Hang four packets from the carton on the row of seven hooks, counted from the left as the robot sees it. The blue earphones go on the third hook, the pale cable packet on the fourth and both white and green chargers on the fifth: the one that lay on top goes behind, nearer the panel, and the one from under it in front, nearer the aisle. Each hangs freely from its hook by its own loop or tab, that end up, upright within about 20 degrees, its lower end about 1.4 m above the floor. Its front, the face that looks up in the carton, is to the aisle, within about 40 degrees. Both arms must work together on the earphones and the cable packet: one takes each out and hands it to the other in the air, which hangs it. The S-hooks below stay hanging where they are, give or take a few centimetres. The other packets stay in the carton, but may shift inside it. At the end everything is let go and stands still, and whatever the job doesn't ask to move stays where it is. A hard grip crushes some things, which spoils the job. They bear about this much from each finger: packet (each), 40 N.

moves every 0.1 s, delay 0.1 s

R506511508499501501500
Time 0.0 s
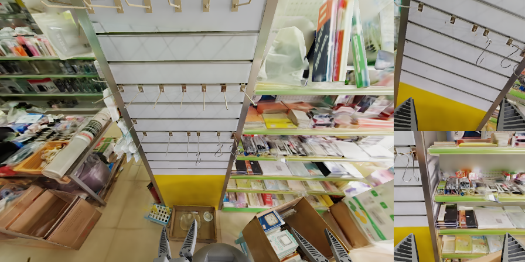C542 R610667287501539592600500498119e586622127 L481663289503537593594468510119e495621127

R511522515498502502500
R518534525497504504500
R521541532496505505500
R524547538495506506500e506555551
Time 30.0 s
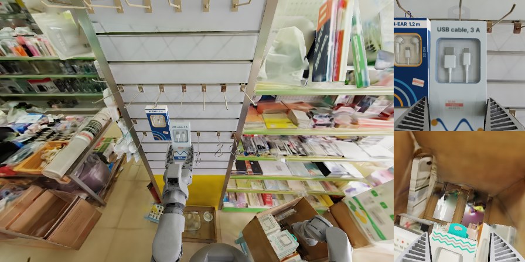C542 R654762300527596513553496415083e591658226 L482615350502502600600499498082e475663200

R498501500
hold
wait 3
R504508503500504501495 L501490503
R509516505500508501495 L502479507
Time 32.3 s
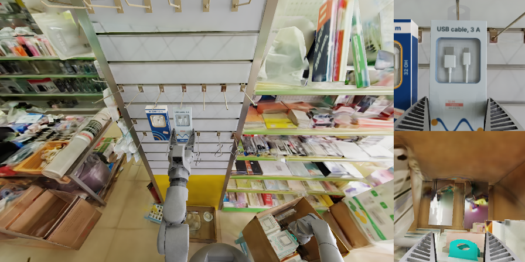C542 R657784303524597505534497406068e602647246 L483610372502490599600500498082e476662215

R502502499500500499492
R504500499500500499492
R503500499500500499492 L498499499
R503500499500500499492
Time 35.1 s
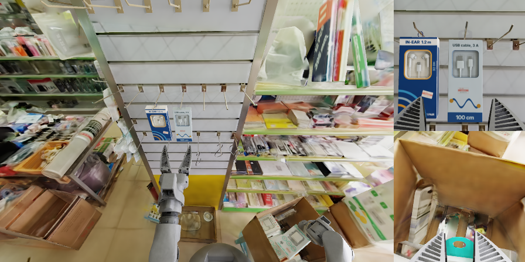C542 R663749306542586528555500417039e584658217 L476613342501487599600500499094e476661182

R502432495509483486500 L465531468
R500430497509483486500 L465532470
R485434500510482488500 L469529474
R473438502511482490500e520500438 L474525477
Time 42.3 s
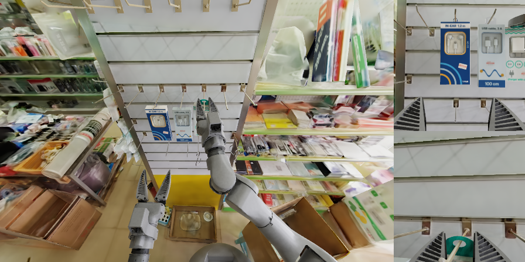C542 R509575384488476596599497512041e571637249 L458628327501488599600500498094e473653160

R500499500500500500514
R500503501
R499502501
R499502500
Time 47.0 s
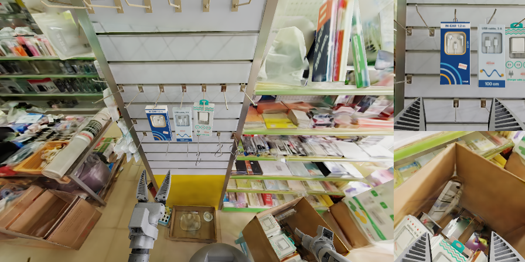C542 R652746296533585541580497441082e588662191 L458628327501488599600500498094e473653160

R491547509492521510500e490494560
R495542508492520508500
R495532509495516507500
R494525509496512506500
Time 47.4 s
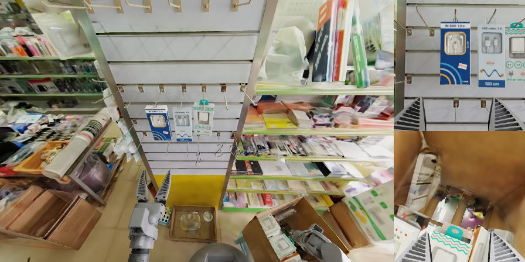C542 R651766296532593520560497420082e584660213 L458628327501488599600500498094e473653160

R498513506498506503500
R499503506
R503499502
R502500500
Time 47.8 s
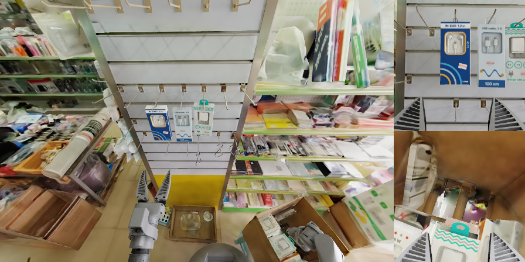C542 R650771297529594515554497416082e585658222 L458628327501488599600500498094e473653160

R503499500
R502500500
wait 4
R507509502500504500495
R513517505499507501495
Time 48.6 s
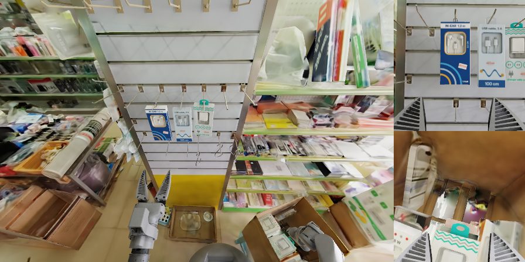C542 R651772297530594515552497415081e586657224 L458628327501488599600500498094e473653160

R516521509499509502492
R518522512500509502492
R517521512500509501493
R517519511500509501500
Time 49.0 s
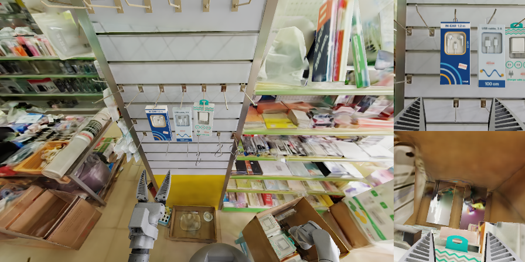C542 R657781299529595510543497410070e592655232 L458628327501488599600500498094e473653160

R510515509500505501500
R505512505
R500510502
R499509501
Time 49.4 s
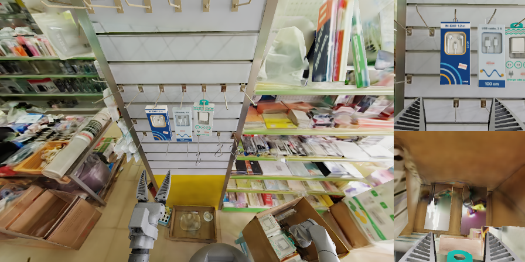C542 R660787301528596508537497407069e600651241 L458628327501488599600500498094e473653160

R498507501
R496506500
R495505500
R495505500
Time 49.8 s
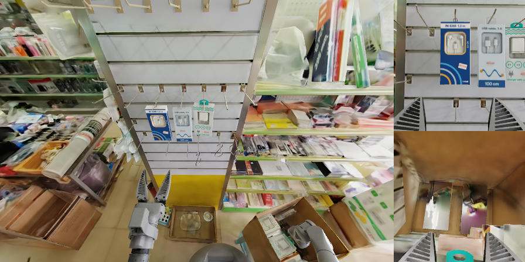C542 R659790300528596508537497407069e601650243 L458628327501488599600500498094e473653160

R495505500
R495506500
R495505500500499499495
R497504499500499499495
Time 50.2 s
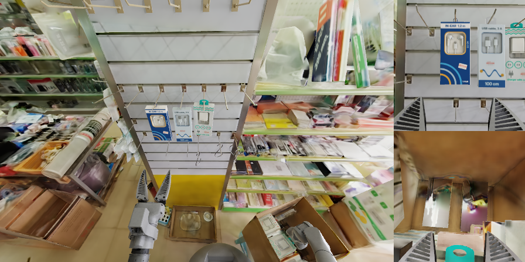C542 R657793300529595508537497407068e602649243 L458628327501488599600500498094e473653160

R497502500500500500492
R497501500500500500492
R499499501500500500492
R500499501500500500492
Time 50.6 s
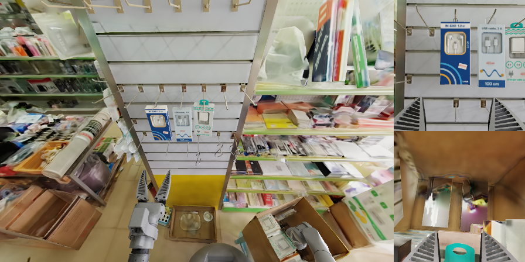C542 R657793300529595508537497407057e602649244 L458628327501488599600500498094e473653160

R498501499500499500492
R498501499500499500492
R497501499500500501492
R498500500500500501492
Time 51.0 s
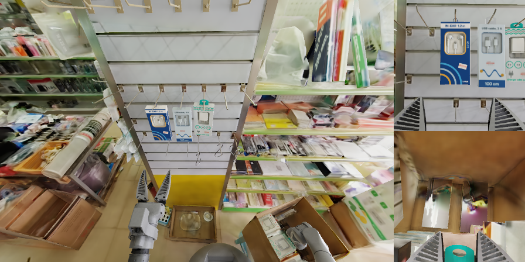C542 R657793299529595508537497407043e602649243 L458628327501488599600500498095e473653160

R499500501500500500492
R500500501500500500492
R500500500500500500495
R501500500500500500495
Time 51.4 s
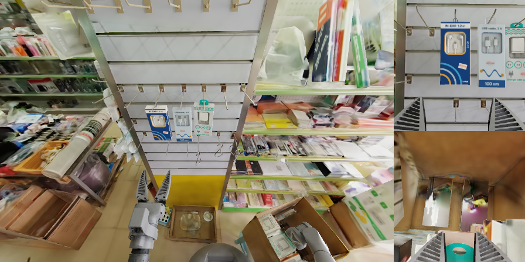C542 R656793299529595508537497407040e602649244 L458628327501488599600500498095e473653160

R501500500500500500506
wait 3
R500499500500500500504
R501499501
R501499500
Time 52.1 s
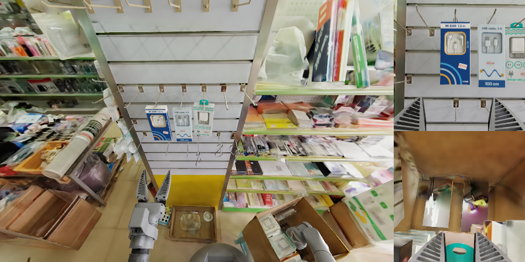C542 R657793300529595509537497407040e601649243 L458628327501488599600500498095e473653160

R500498500
R505483500501498497500
R507471497502496495500
R505462494504493493500
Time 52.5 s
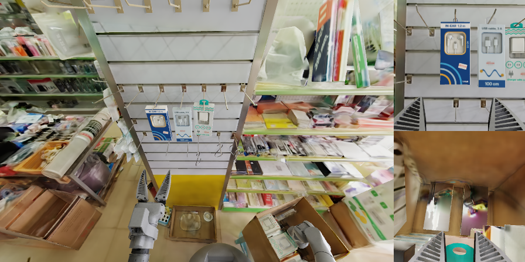C542 R659788301532594510539497408040e598652238 L458628327501488599600500498095e473653160

R504457492504491492500
R502446493506489490500
R502436495508487489500
R502431494508486488500
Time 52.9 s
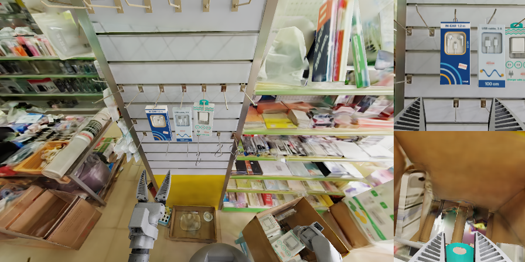C542 R661764302542587526553500415040e586659215 L458628327501488599600500498095e473653160

R504429493508485488500e501509432
R504428495509485488500e511506433
R508428494508485486500
R494429498509485488500
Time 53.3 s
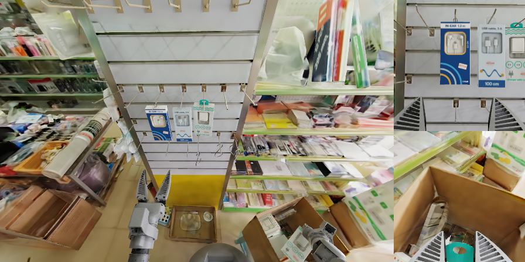C542 R662738303548576544568500426040e584662194 L458628327501488599600500498095e473653160

R483430502510484490500
R468438505510484493500
R457446507510485494500
R448451510510485496500
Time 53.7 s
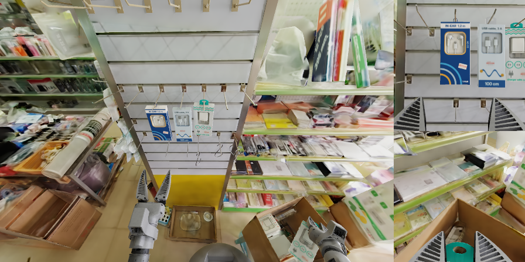C542 R651711306544563564582500443040e589660174 L458628327501488599600500498095e473653160

R446453510510486497500
R445453511510486498500
R444454512510486498500
R444453513510486497500
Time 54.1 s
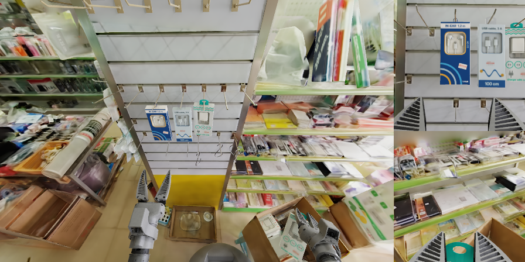C542 R628693312531552580592504461040e592656162 L458628327501488599600500498095e473653160

R444453513510486498500
R444452513510486498500
R444452514510485498500
R443451515511485498500
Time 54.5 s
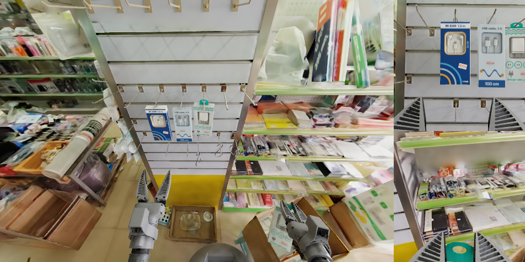C542 R602674318512539591599506484040e599655159 L458628327501488599600500498095e473653160

R443449515511486498500
R443449515511486498500
R443448516511486498500
R443449516511486498500
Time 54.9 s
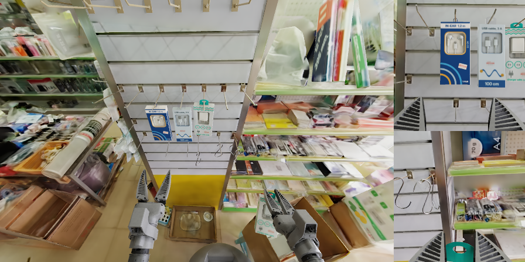C542 R581658323496527596600504502040e604657164 L458628327501488599600500498095e473653160

R444448516512487498500
R446446517512489498500
R447446518511490498500e487512546
R450444520510493499500e478511550
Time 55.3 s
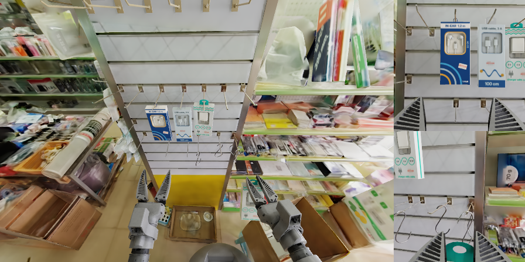C542 R555637330478512597597499522040e605662180 L458628327501488599600500498095e473653160

R451442521510495501500
R454439524511498501500
R455438524510500502500
R456437524510502502500
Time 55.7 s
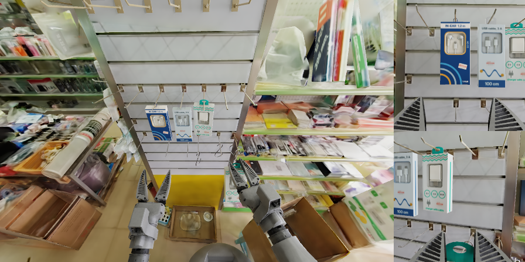C542 R535616338473500596596497527040e594663199 L458628327501488599600500498095e473653160

R457435525510503503500
R458436525509503503500
R458435524509503503500
R463440524508502503500
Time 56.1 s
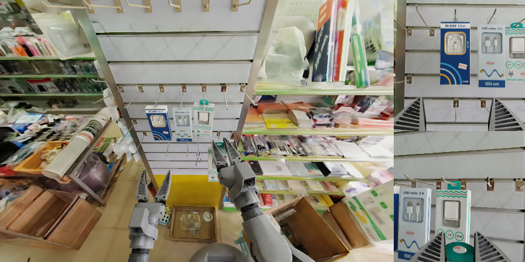C542 R520597347477490597597496523040e580658215 L458628327501488599600500498095e473653160

R468446525506501503500
R477455524503500502500
R483461524
R491477514
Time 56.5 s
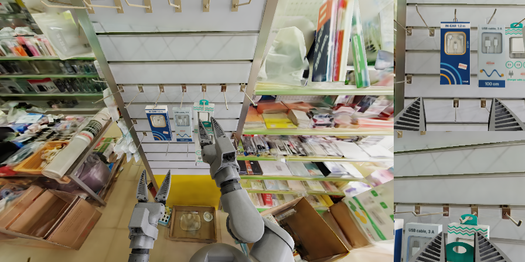C542 R508578359478484596598497522039e568649229 L458628327501488599600500498095e473653160

R496489503e498493510
R501496500e502498506
R503497501
R501498500
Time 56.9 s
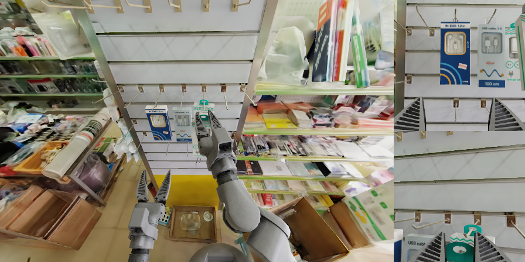C542 R506576360478484596597497522039e566645233 L458628327501488599600500498095e473653160

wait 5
R502490503500502501500
R503481506499503501500
R502485509
R501493510e504492516
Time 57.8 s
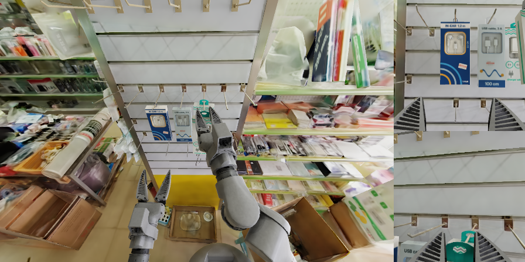C542 R507572361480484597598498520039e564643235 L458628327501488599600500498095e473653160

R500500511e510496517
R503499512
R503501512
R502504511
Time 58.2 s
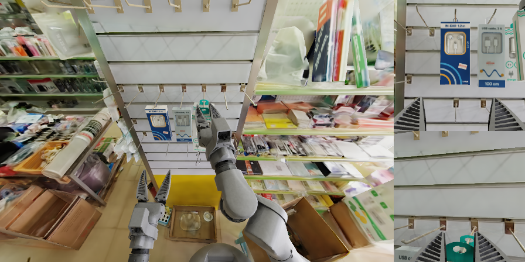C542 R508571365481484597598498519039e566641240 L458628327501488599600500498095e473653160

R501505510
R501505510e510499510
R501503510504501500500e517503511
R502499511509503499500
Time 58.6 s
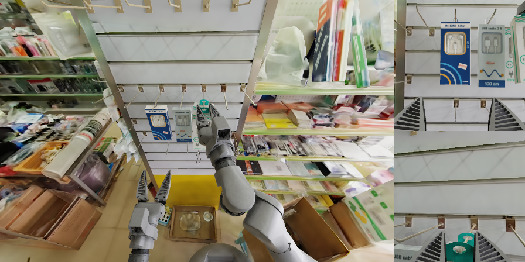C542 R508573369481483597598499519039e568641241 L458628327501488599600500498095e473653160

R501501511511503499500
R502502511511503499500
R500502506506501499500
R500501502
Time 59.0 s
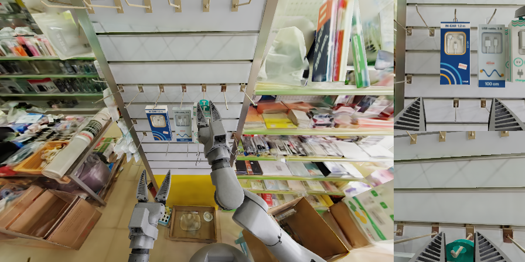C542 R508573373484471594599495515039e574643243 L458628327501488599600500498095e473653160

hold
hold
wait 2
R499500500501500500519
R499500500501500500519
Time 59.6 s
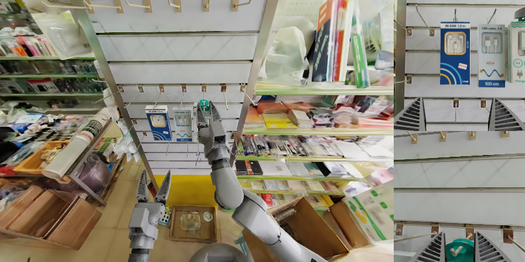C542 R508573373484470594599495515042e575643243 L458628327501488599600500498095e473653160

R499501500500500500513
hold
hold
hold
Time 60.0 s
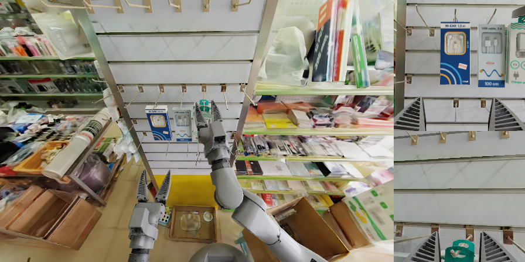C542 R508573373484470594599495515056e575643243 L458628327501488599600500498095e473653160

hold
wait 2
R500502489
R499503477
R500504465
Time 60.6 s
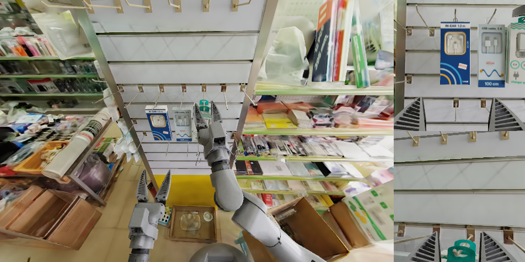C542 R508573370484470594599495516056e575644242 L458628327501488599600500498095e473653160

R501506458
R505510456
R508513456e503520465
R514518461e507521461
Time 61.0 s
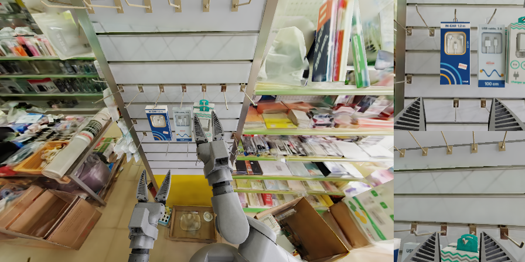C542 R508574353484469594599495515056e577650233 L458628327501488599600500498095e473653160

R516524465
R517523472
R517520477
R511512488e505508479
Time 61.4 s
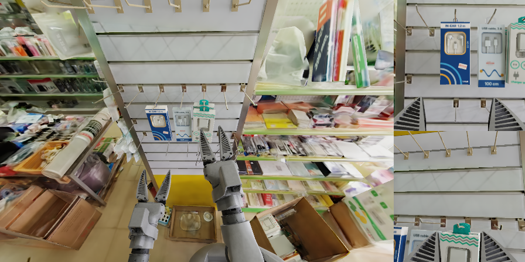C542 R513581340483470594599495516056e581657221 L458628327501488599600500498095e473653160

R505505496e498503486
R501502500
R503500501
R503500501
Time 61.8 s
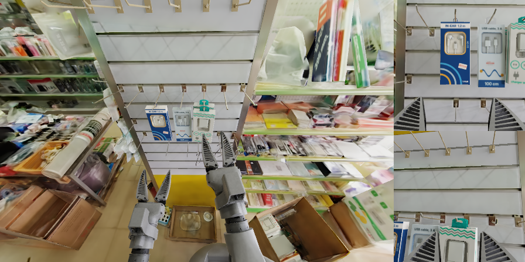C542 R514584337483470594599495516056e582659216 L458628327501488599600500498095e473653160

R503500501
R502499500
hold
hold
hold
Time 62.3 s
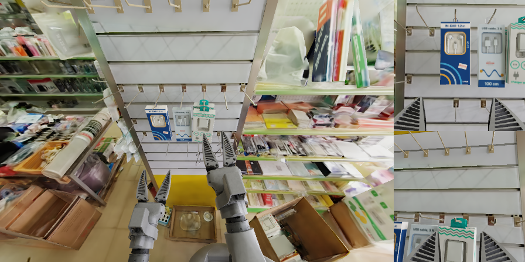C542 R515583337484470594599495516056e582659216 L458628327501488599600500498095e473653160

hold
hold
hold
hold
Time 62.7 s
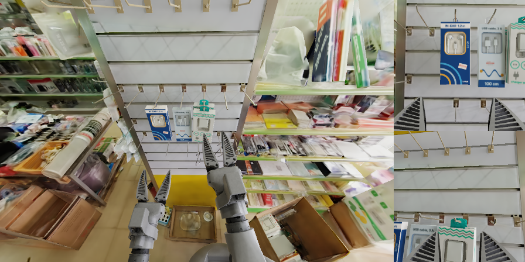C542 R515583337484470594599495516056e582659216 L458628327501488599600500498095e473653160

hold
hold
hold
hold
